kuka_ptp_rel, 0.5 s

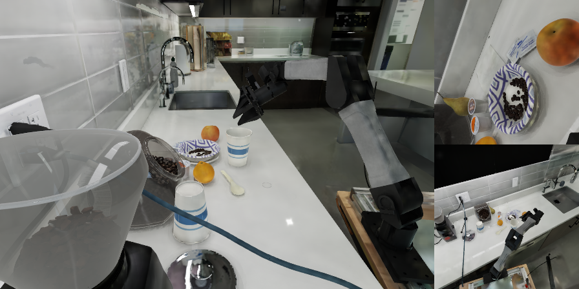R joints -58 133 125 -50 -53 12, 383 -354 133, 84 14 -52, -39 -51 -77, 38. Camera 342 484 420, 13 -90 -42, -99 -14 0

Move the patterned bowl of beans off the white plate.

PTP_REL {A1 0.07, A2 -0.14, A3 -0.36, A4 0.38, A5 0.00, A6 -0.20}
GRIP(38.3)
